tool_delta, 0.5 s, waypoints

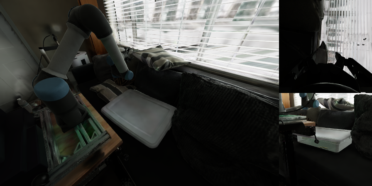R -93 277 1013, 53 9 84, 0 -100 10, 70. Camera 905, -4 61 79, 100 6 0

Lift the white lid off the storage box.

R491591400544502494501
